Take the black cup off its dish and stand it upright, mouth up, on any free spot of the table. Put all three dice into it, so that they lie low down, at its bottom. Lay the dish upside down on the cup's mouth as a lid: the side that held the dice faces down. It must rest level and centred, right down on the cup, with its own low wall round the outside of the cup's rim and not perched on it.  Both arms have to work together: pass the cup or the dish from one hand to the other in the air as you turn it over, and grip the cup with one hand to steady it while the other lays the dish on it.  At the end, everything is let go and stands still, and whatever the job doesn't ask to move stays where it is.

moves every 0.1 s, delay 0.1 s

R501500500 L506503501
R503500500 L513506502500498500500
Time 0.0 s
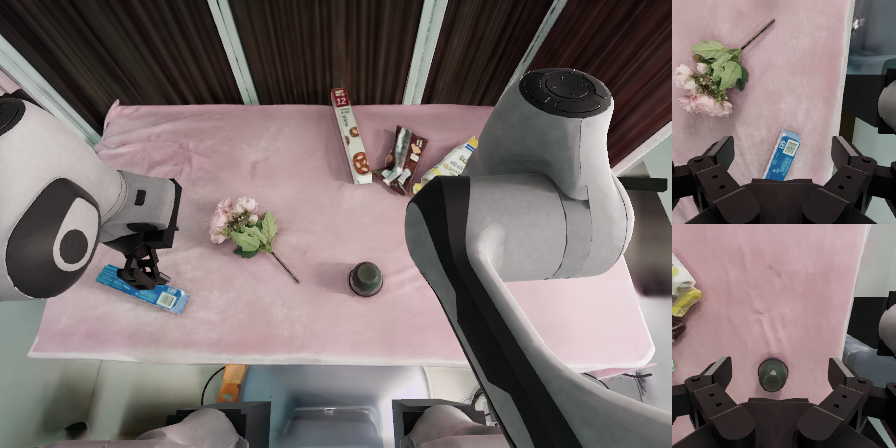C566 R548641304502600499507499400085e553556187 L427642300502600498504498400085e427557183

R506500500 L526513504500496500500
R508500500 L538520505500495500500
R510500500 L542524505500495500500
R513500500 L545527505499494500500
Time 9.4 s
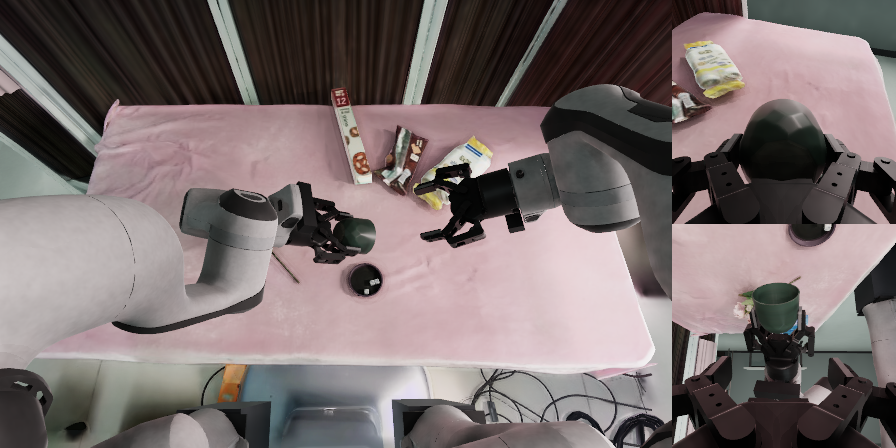C566 R532649322409542496504499400085e561550233 L506673323586551509515492401068e431553245

R488511530500501524500 L506474522508506470490
R490512528501501522500 L506475523507505471490
R495511526502501518500 L506479520506504476490
R498509524502501515500 L506481518506505479490
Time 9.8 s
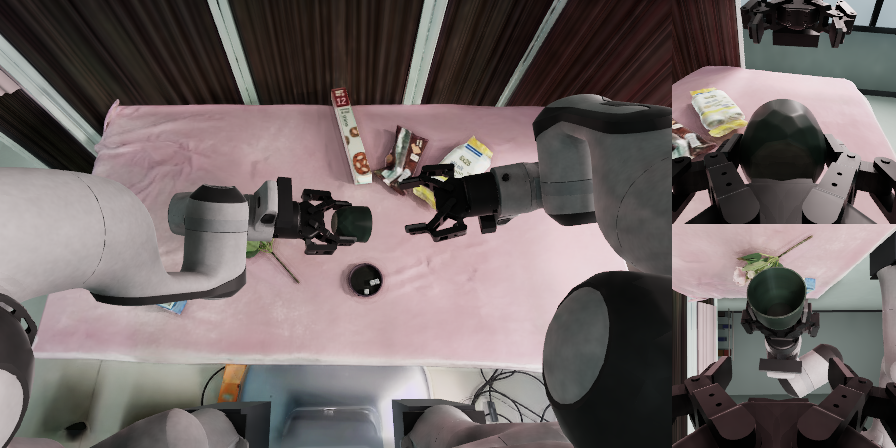C566 R526650326403523496504498400085e558553248 L505668327595530508510494401068e425555252

R500507521502502513500 L506482514506505481490
R500505520502502512500 L506482513505505483490
R500504519502502511500 L505483512505504484490
R501503517502502509500 L504484511504504486490
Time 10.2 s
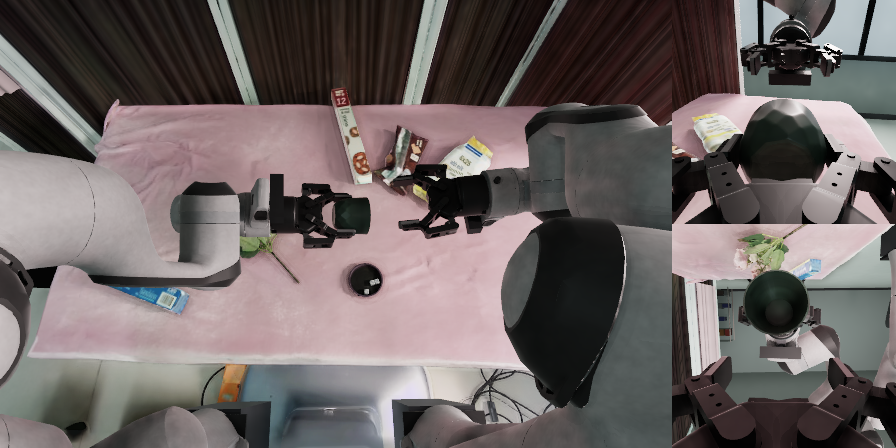C566 R524652329401511496504498400085e555557259 L506665330599516506507496400068e419559260

R501504516503502509500 L503484510505504486490
R501504516503502509500 L502484510505504486490
R502503515503502508500 L502485509504503489490
R504503514503502506500 L503488508503502491490
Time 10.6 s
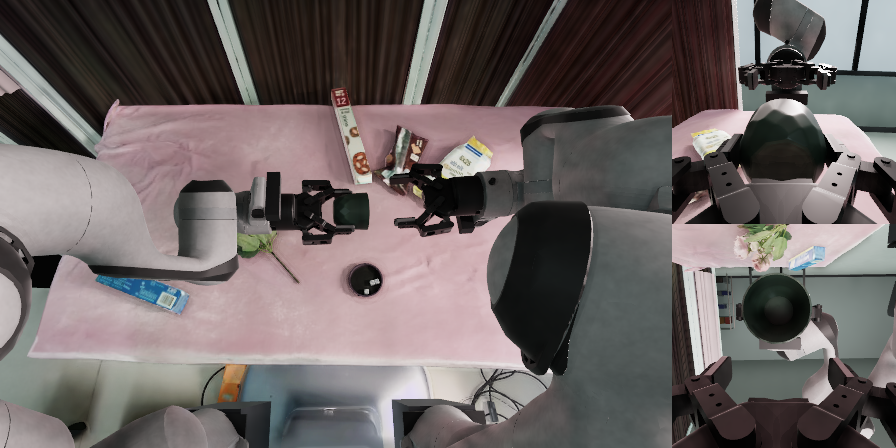C566 R522652330400503496504498400085e555560263 L505663331600506504504498400068e415562264

R505503513503502504500 L503489506503502493490
R506502512503502503500 L504488505503502494490
R506501511503502503500 L503488504503502495490
R506500511503502503500 L503488504503502495490
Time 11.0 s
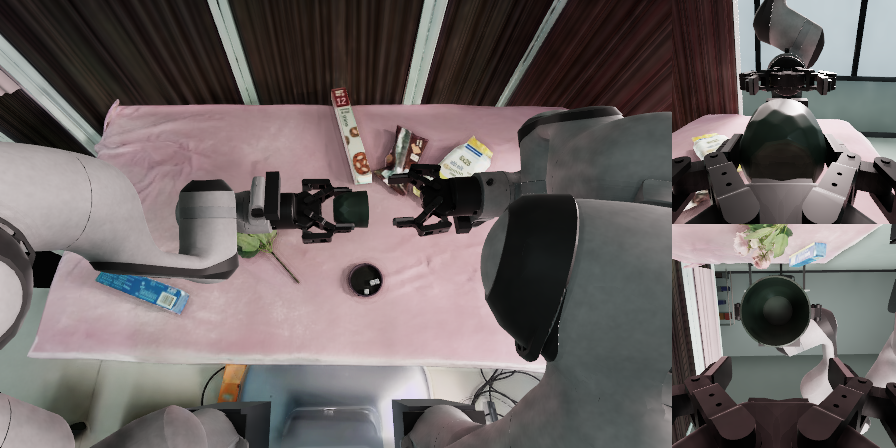C566 R522653331400502496504498400085e555561265 L506663332600504504504498400068e414564266

R506502509502501502500 L502490504503502496490
R504503506 L502494503502501497490
R501502503 L502497501
L502499499
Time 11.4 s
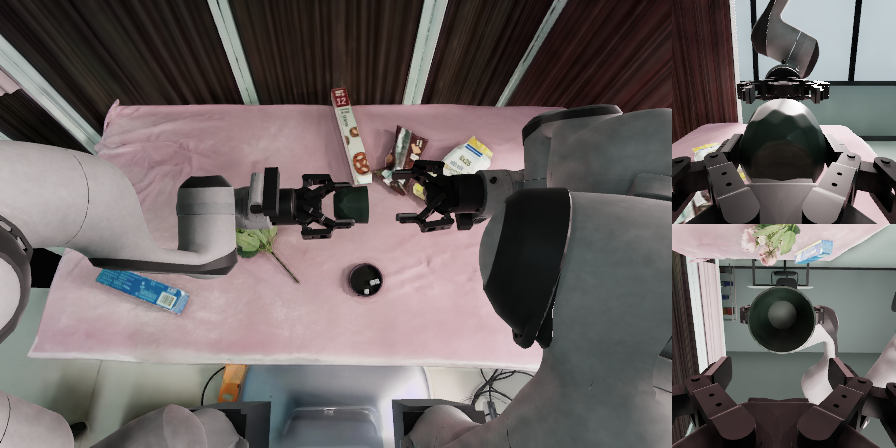C566 R524653333400500498502500400085e555562267 L506661333600501503503500400068e413564267

L502500498
R499498499
R500498499
hold
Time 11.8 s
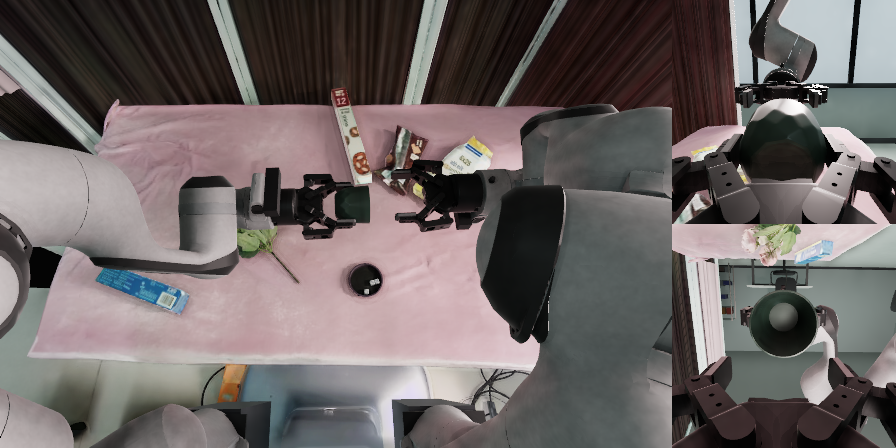C566 R524653334400500497503500400085e555563268 L506661333600499502502500400068e412565267

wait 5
R491498498
R483498497
R470498496
R460499495
R458503495
R461505496499502498500
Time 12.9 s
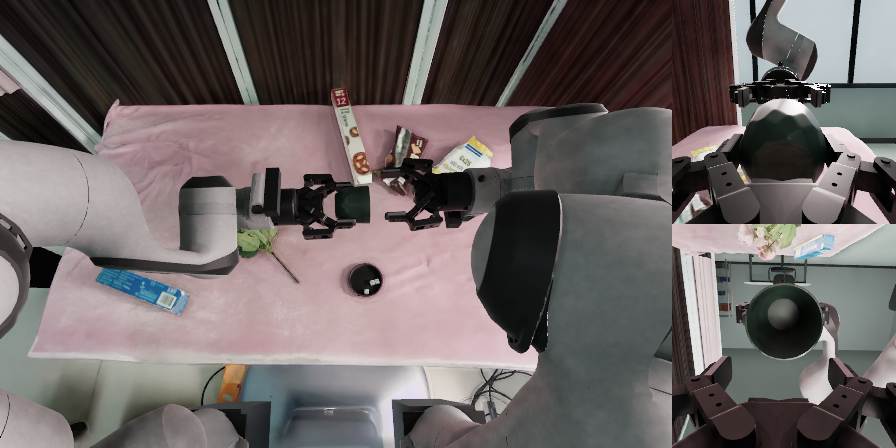C566 R515652333400498495505501400085e553562267 L506661333600499502502500400068e412565267

R474512497499503498500
R485517499498503498500
R494520500498503498500
R498518500499503498500
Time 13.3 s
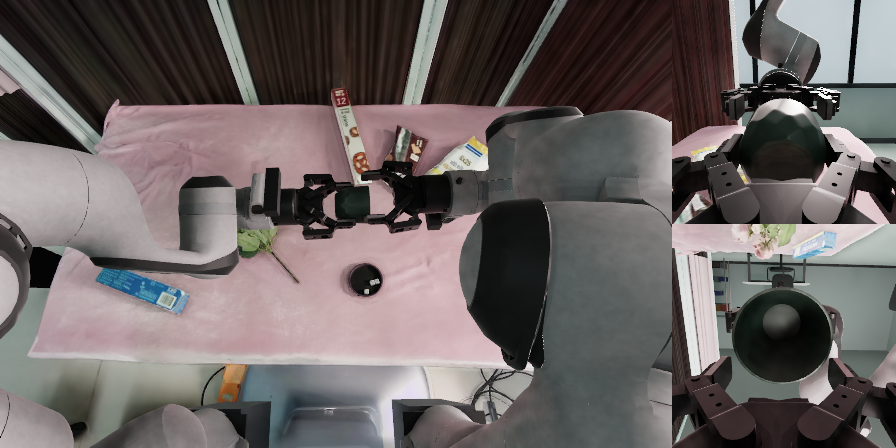C566 R509654333400498496504500400085e551562267 L506661333600499502502500400068e412565267

R498519501500502498500
R498520502
R498521502
R498521503
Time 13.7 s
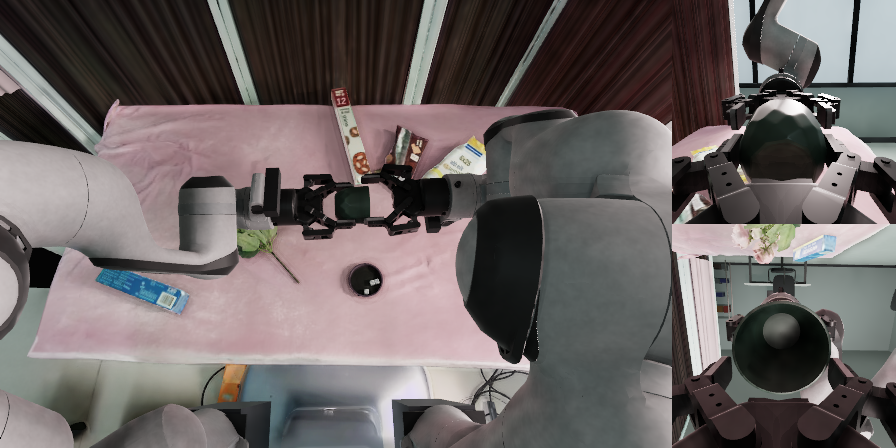C566 R509656332400499496504500400085e550562268 L506660333600500502502500400068e413565267

R498519503
R498515503
R499512504
R499509503
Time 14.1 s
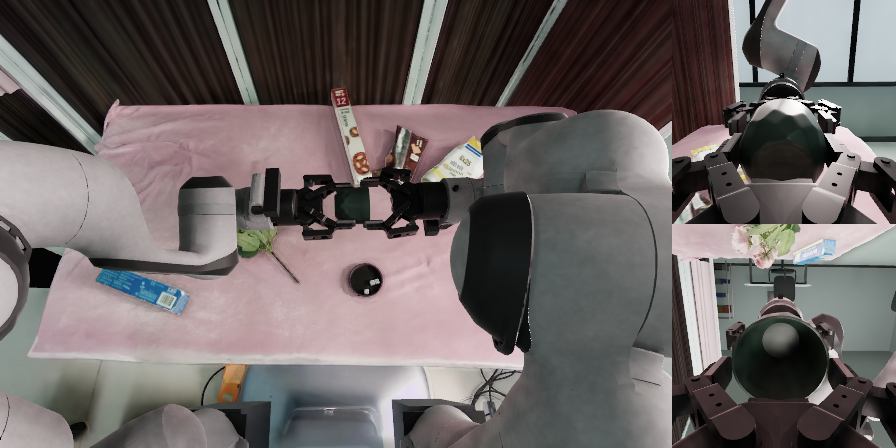C566 R508659332400499496504500400085e550563269 L506661333600500502502500400068e413565267

R500507501
R500507501
R500507501
R500507501500501498460
R500507501500501498460
R500507501500501498460
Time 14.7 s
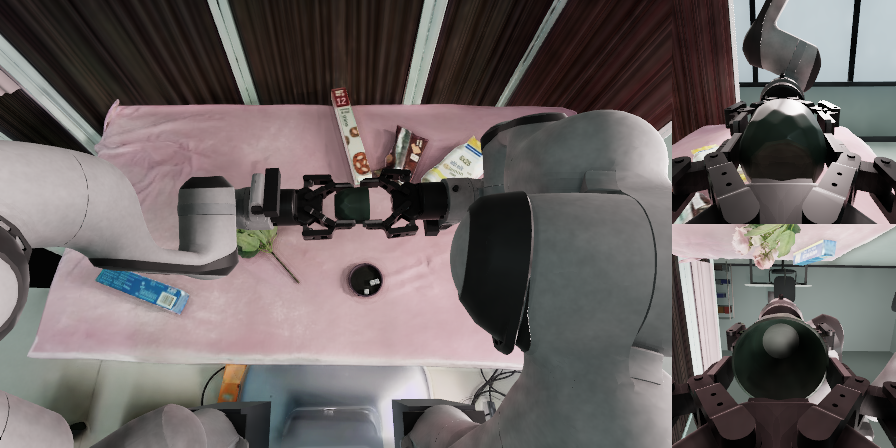C566 R508659332400499497503500400078e550563269 L506661333600500502502500400068e413565267

R499505501500501499460
R499505501500501499460
R499505500500501499460
R500504500 L501499500
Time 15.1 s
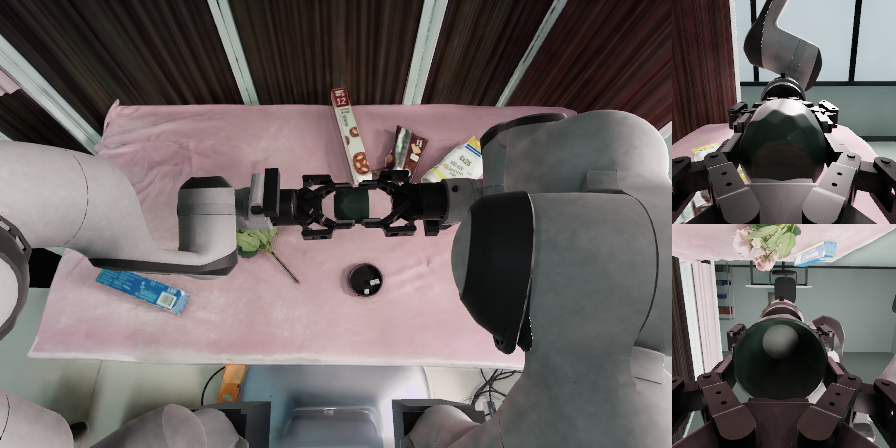C566 R508659332400499497503500400073e550563269 L506661333600501503503500400068e413565267

R500504500 L501498500
R500503500 L502498500
R500503501 L502497500
R500503501 L502497500
R500503501 L502497501
R500503501 L502497501
R500502501 L502497500
R500502501 L502497500
R500502501 L502497501
R500502501 L502497500
R500502501 L502497501
R500502501 L502497501
R500502501 L502497501
R500502501 L501497501
R500503500 L501497500
R499503500 L501498500
R499503500 L500498500
R499503500 L500498500
R499503500 L500498500
R499504500
R499504500 L500498500500500499516
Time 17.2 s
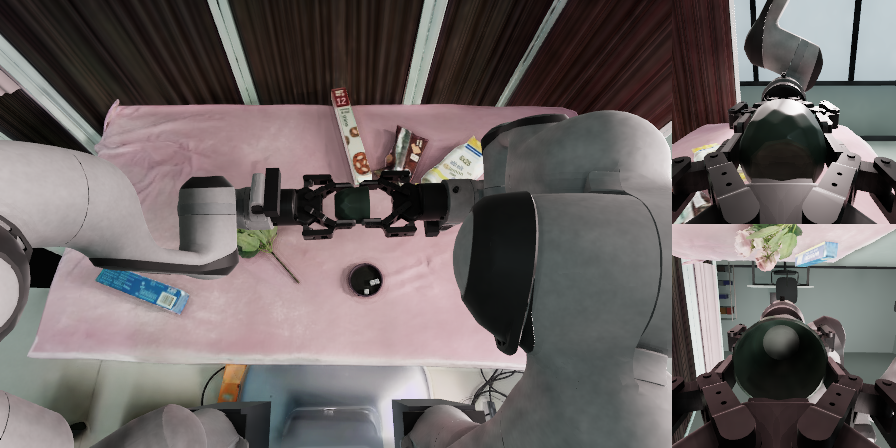C566 R509659332400499498502500400073e551563269 L506661333600501503503500400068e413565267

R499504500 L500499500499500499516
R498504500 L500499500499500499516
R499502500 L498504501500500502510
R498495499 L496512501501499505500
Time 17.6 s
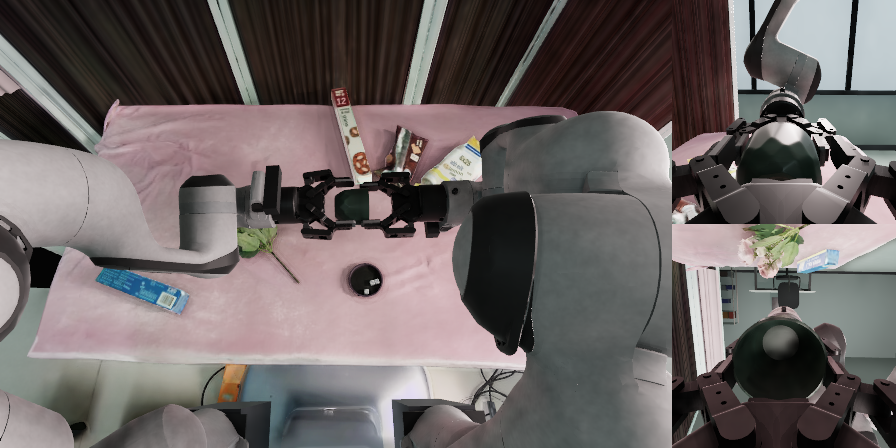C566 R509662333400502499501500400073e550563269 L507657333600496501501499400084e413565267

R499492499 L495514501501499505500
R499491500 L495514500501499505500
R499491500 L496511499501499504500
R499492500 L497508498
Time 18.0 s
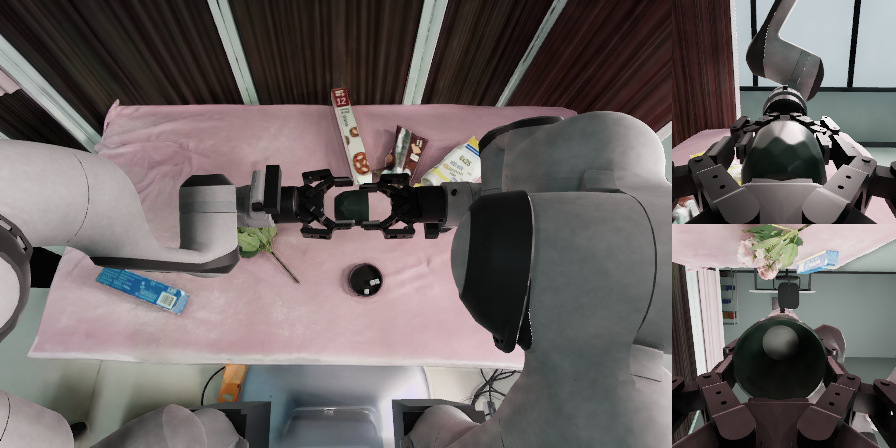C566 R508662332400502499501500400073e550564270 L507659334600498502502499400085e413565267

R500493500 L498506497
R500495501 L499504496
R501497501 L499502497
L495501497
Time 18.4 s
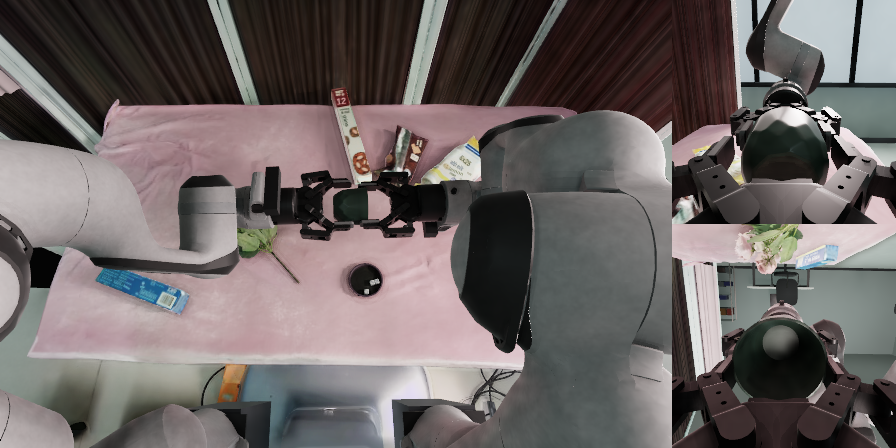C566 R508661332400500498502500400073e550564270 L506661333600500503503500400085e413565267

L491500499
L480499499
L470498499
R501502500499500497490 L464496500499499501500
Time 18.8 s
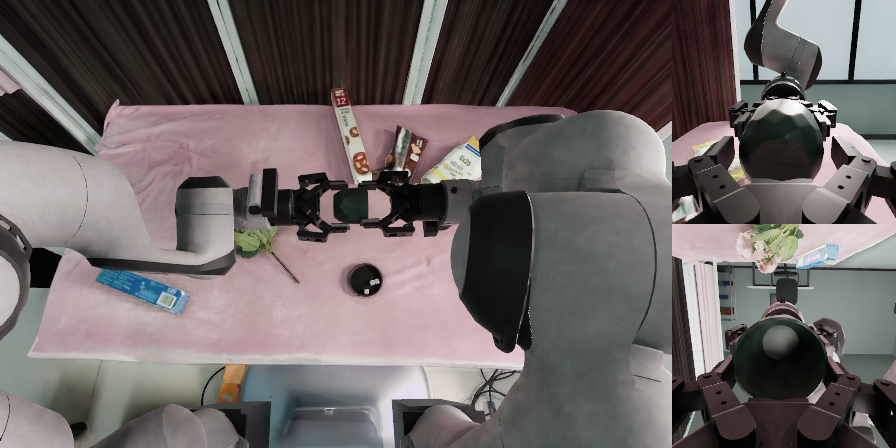C566 R508660333400500498502501400073e550564270 L504662333600502502502500400085e412565266

R501504501500500494490 L461495501497498504500
R501510502500500486490 L467496503494496509500
R501516504501500479490 L474496504492495514500
R502518503501499474490 L480498505491494519500
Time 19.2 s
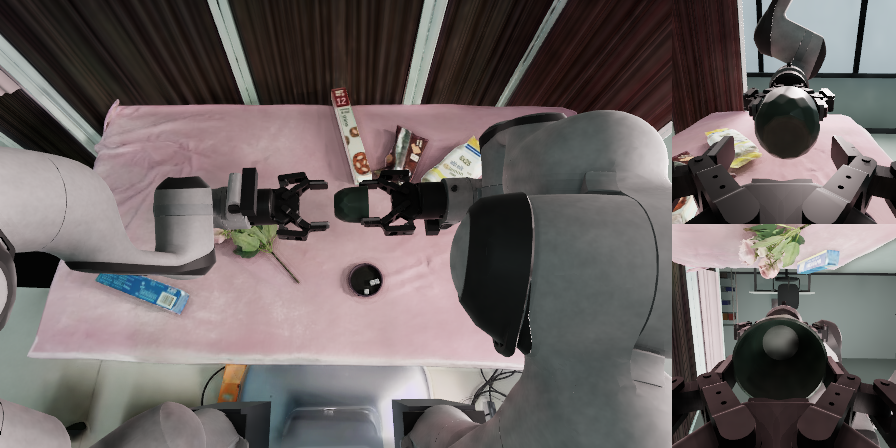C566 R509663335400508499501500400073e550562267 L492664336599508506507498400085e412562263

R502518501501499472490 L483501506490493523500
R504518500501499472490 L484502506489492524500
R505519499501499471490 L486503506489492525500
R506520498501499471490 L486504506489492524500
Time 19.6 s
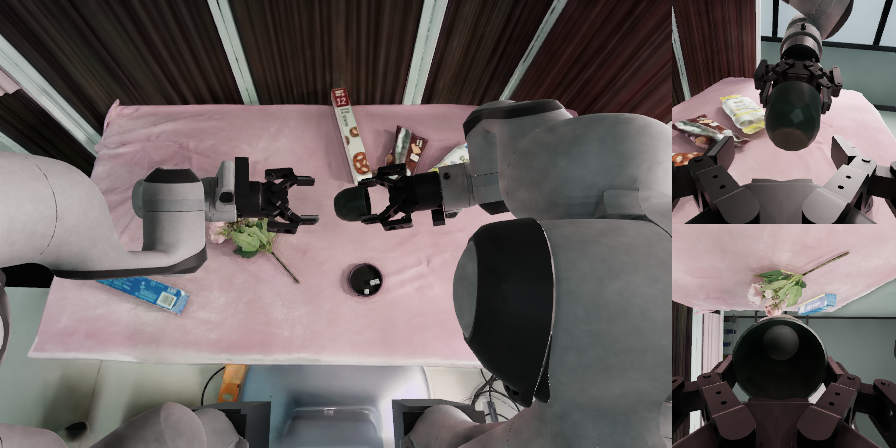C566 R509667337405531498502500400073e548559261 L487666339595528512514492401085e417557256

R506521498501500471490 L486504506489491524500
R506521498502500472490 L486505507489491524500
R506521498502500472490 L486505507489491523500
R507521498502499472490 L486505507489491523500
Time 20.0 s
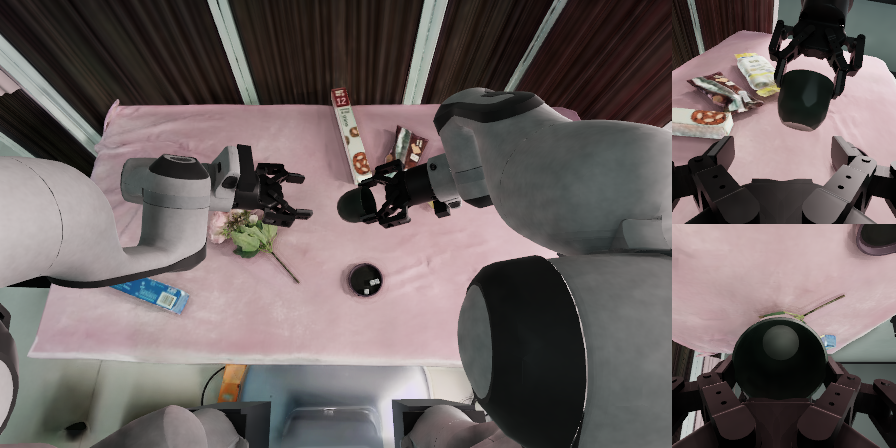C566 R509672339417555498502499400073e547555255 L482669342585551515524488404085e424554249

R507521498502499471490 L486505509489490523500
R507521500502499471490 L486505511490490523500
R507520501502499471490 L488504513490489522500
R507520501502499472490 L488503514490489521500
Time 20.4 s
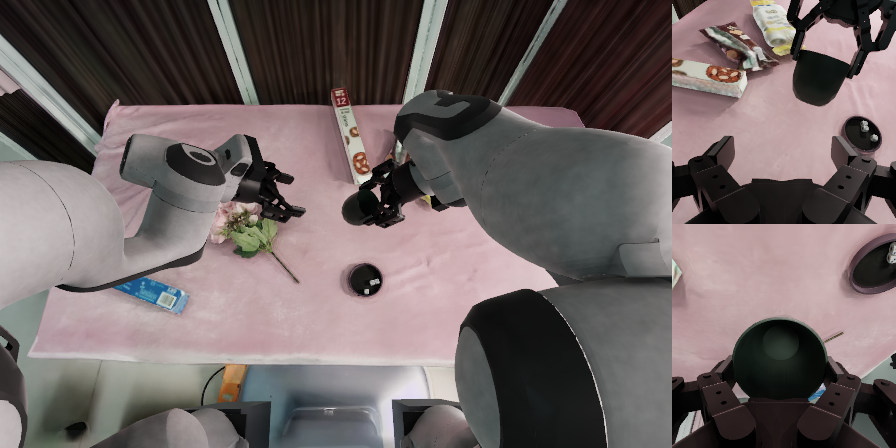C566 R511678340435576498502499400073e545554251 L476672344567572515535486407085e428552245

R507520502503499472490 L489503515490489521500
R508520503503499472490 L488504515491489521500
R508520504504499471490 L489504516491489520500
R508521506504499471490 L489506517491488520500
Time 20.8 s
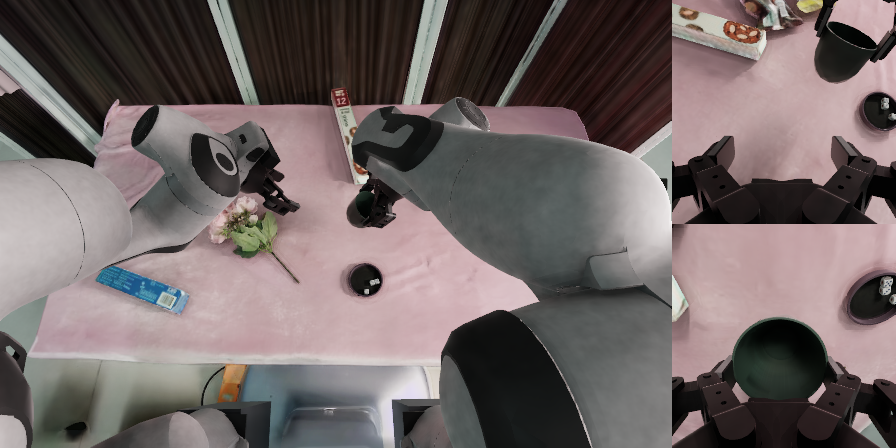C566 R512683341457590497502498400073e543554250 L471674347546588513546489412085e429552245

R507522508504499472490 L488508518491488520500
R506524509504499473490 L488510520491488519500
R507525511504499473490 L489512520491488519500
R506528512504499479490 L490512518490488518500
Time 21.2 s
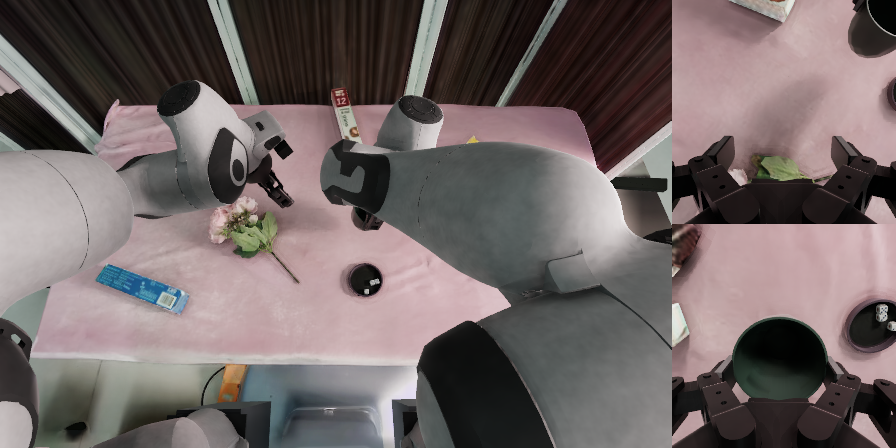C566 R513689341486599497502497400073e538555252 L464676351520598509557496418085e429553248

R505529514504499484490 L491511516490489516500
R504525514503499490490 L494508514492491512500
R505522514503498493490 L496507512494492509500
R504519514503498495490 L497506511495493507500
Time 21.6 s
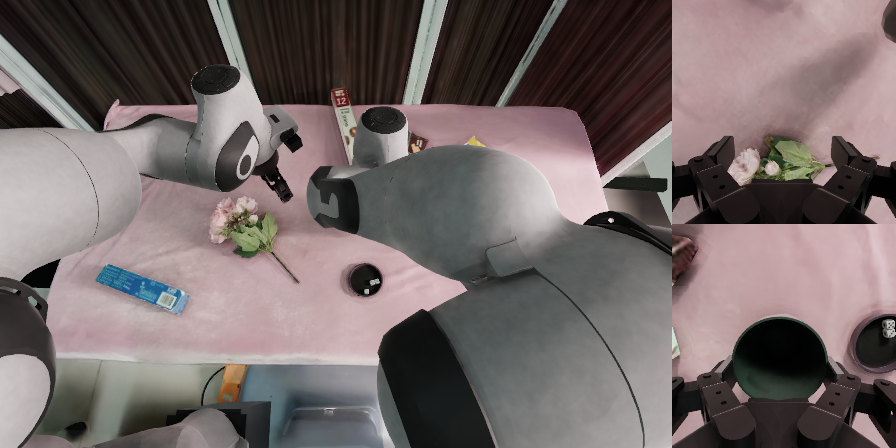C566 R514695341497600497501497400073e534557254 L462678353505600504562500422085e428555253

R502513513504498497490 L499505508496495504500
R501512511504498497490 L501503507496496502500
R500511510503498498490 L501503505497496501500
R499512509503498498490 L501502504498497501500
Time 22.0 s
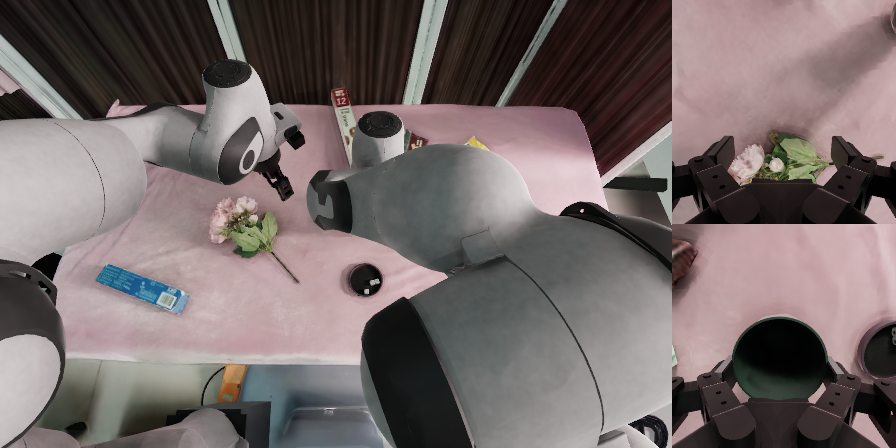C566 R515698342499600497501497400073e531559257 L461678355501600502564501423085e428557256

R499513509503498499490 L502502504498497501500
R498514509503498499490 L502502503498497501500
R497515508503498499490 L502502503498497501500
R496513508503498500490 L502501503
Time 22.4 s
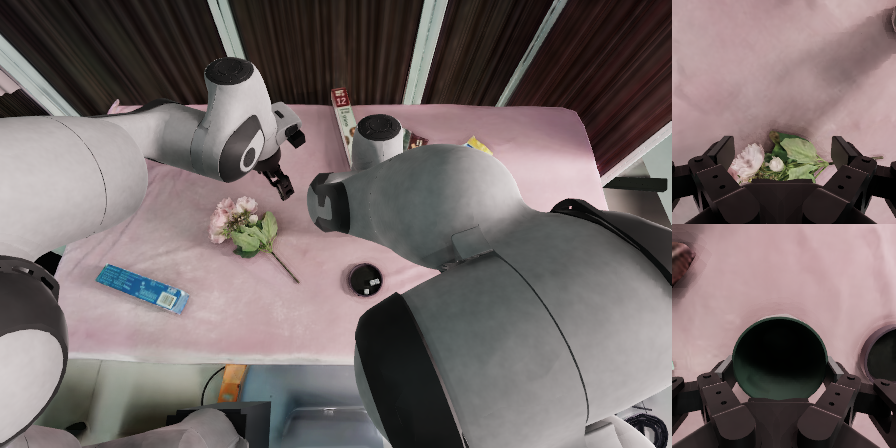C566 R516700342500600497501497400073e530560258 L461679355500600501565500424085e428557257

R496511508503498500490 L501501502
R496511508503498500490
R497511507503498500490
R497511507503498500490
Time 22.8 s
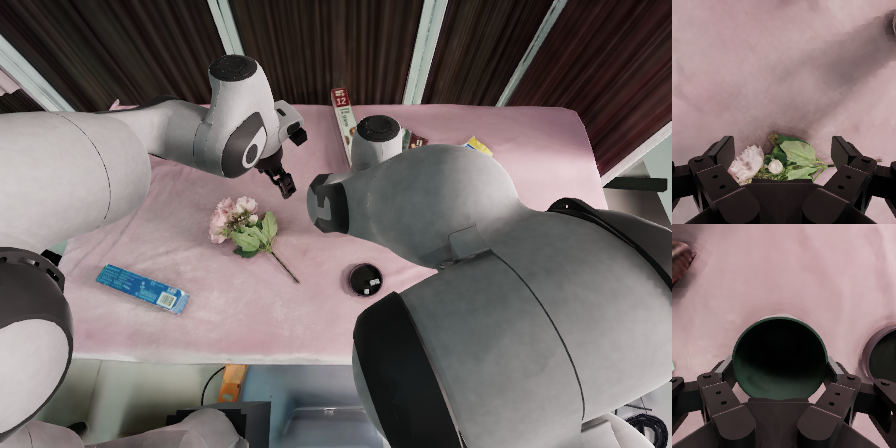C566 R515700342500600498501498400073e530560258 L461679356500600499566500425085e428558258

R497511507502498500490
R498511506
R498511505
R499511505
